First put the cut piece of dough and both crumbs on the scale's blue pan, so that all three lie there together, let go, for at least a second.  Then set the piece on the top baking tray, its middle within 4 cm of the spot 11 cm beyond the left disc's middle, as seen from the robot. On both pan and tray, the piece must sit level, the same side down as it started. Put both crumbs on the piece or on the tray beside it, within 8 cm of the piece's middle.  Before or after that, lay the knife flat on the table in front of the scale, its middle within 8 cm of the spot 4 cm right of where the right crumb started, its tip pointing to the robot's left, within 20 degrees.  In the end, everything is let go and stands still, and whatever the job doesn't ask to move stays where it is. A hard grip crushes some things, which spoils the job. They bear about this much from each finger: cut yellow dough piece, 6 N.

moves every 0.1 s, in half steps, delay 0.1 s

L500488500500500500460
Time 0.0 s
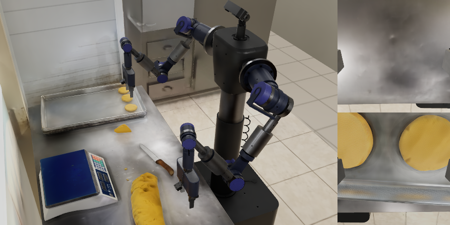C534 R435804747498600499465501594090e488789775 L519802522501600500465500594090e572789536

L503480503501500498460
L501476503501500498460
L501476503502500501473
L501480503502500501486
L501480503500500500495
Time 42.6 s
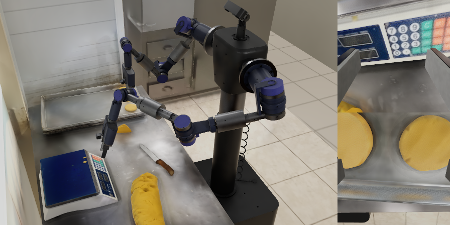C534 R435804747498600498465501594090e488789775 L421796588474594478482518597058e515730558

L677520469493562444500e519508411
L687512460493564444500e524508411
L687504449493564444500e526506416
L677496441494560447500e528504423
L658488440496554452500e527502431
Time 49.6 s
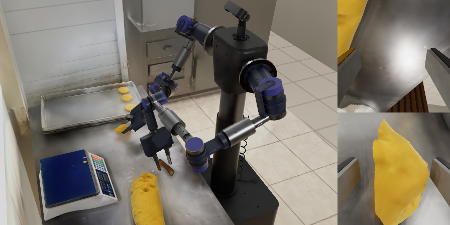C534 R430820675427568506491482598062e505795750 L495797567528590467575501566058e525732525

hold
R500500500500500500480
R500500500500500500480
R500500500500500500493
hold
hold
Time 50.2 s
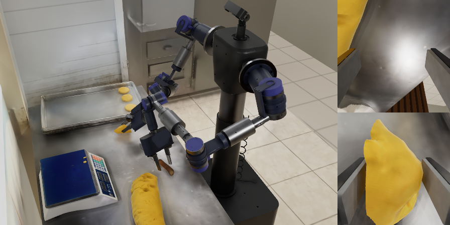C534 R430820675427568506491482598044e505795750 L495797567528590467575501566058e525732525

hold
R500492500
R500484500
R500478500
R500474500
R500472500
R500470500
R498470499
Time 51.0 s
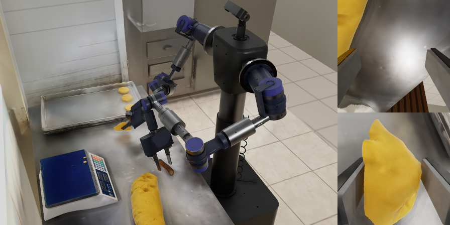C534 R430814676427568506492481598044e504794749 L495797567528590467575501566058e525732525

R498470499
R499482502
R500482500
R500476500
R500470500
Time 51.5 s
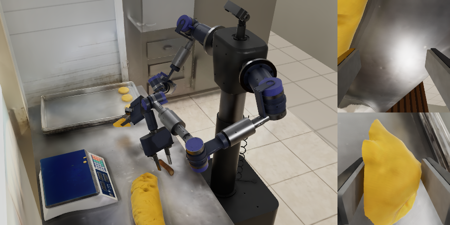C534 R430808676427567507492481598044e502793747 L495797567528590467575501566058e525732525

R500470500
R498470499
R498470499
R500482500
R500482500
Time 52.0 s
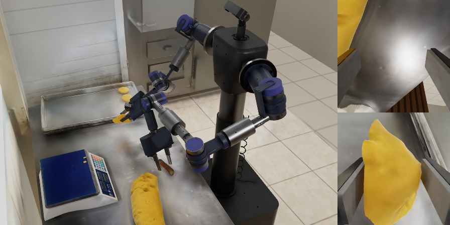C534 R430801676427567507492481598044e499791744 L495797567528590467575501566058e525732525

R500474500
R500470500
R500472500
R500472500
R498470499
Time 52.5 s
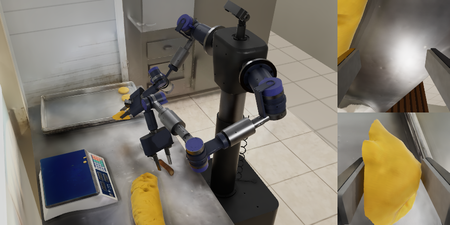C534 R430795676427568507492481598044e498790741 L495797567528590467575501566058e525732525

R498480499
R500492500
hold
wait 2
R492500497e499498497
R475498487503496499500e493492489
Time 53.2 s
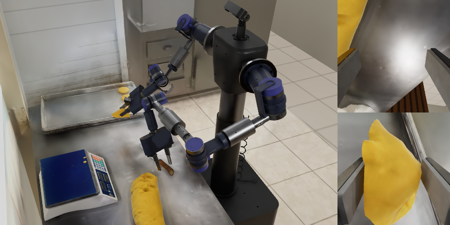C534 R430791676427568506492482598044e496788739 L495797567528590467575501566058e525732525

R453494470505492498500e487486476
R430490458505488498500e483478466
R414488445505484498500e479470458
R402488437506480496500e474462450
R394488428506476494500e471454445
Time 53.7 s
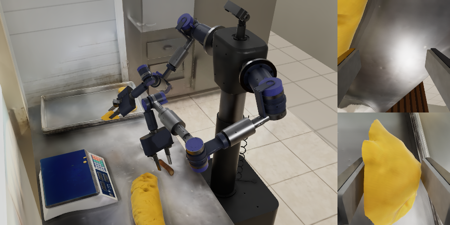C534 R412790666428569502480476595044e492783732 L495797567528590467575501566058e525732525

R391488420505474493500e471448440
R397490409503470492500e471442438
R406492402500466494500e471436440
R417494393498464495500e474434442
R435494387495464496500e476430442
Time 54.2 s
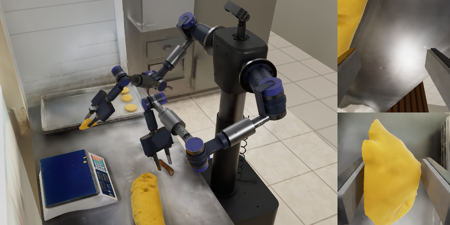C534 R385788643434573485453474584044e485769717 L495797567528590467575501566058e525732525

R454492381494462498500e479428446
R472488377492462499500e482428451
R489486377490464498500e485428454
R504482382489468500500e489432460
R517478389489470502500e493440468
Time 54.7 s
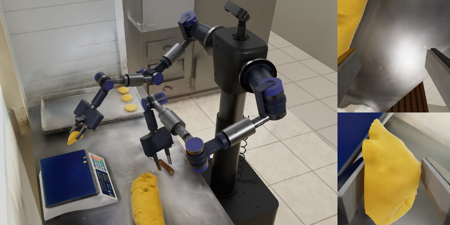C534 R376787612444573460426479565044e480751704 L495797567528590467575501566058e525732525

R523478402490474503500e495448473
R523480419492480504500e495456479
R521482442493486502500e497468484
R514488467496492501500e499482491
R505496487e499492497
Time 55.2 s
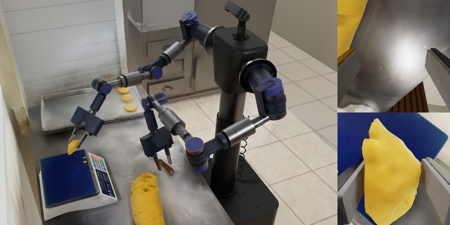C534 R381783591452568445416482551044e479740698 L495797567528590467575501566058e525732525

hold
hold
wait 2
R500508500
R500514500
R502518501
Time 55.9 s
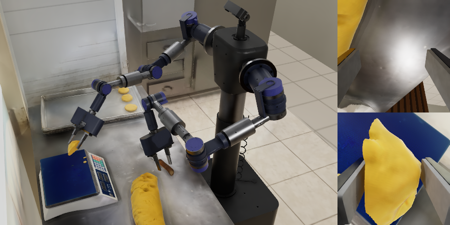C534 R381783590452568444415481550044e479739698 L495797567528590467575501566058e525732525

R500512500
R500510500
R500510500
R500512500
R500512500
